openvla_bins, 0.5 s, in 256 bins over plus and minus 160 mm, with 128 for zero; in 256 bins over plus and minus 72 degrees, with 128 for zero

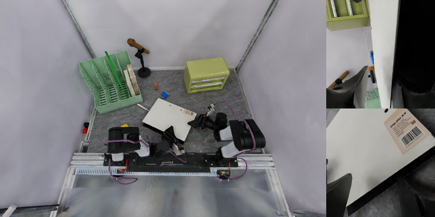R 192 90 982, -77 -34 54, 58 1 82, 69. L 56 136 947, 63 -50 60, -14 69 71, 31. Camera 948, -3 -49 -87

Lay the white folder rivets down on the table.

128 128 128 128 128 128 210 128 128 128 128 128 128 0
